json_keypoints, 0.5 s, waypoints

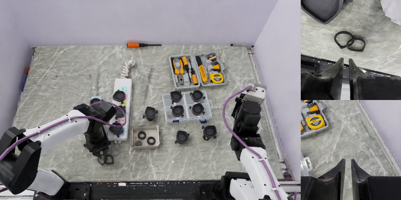R 305 -380 164, 88 -37 -29, -37 -93 7, 10. L 144 166 54, -2 2 -100, 36 -93 -3, 9. Camera -160 -4 976, 51 -2 -86, -1 -100 1
{"right": {"points": [198.7, -335.3, 198.5, 310.1, -365.9, 163.0, 298.9, -394.1, 165.1]}, "left": {"points": [146.8, 163.0, 173.8, 149.4, 152.2, 53.4, 139.0, 179.4, 54.3]}}

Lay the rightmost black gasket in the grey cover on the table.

{"right": {"points": [198.5, -335.2, 198.3, 310.0, -366.0, 162.8, 298.9, -393.7, 164.8]}, "left": {"points": [141.4, 163.8, 155.0, 144.6, 151.3, 34.8, 134.2, 178.7, 35.3]}}
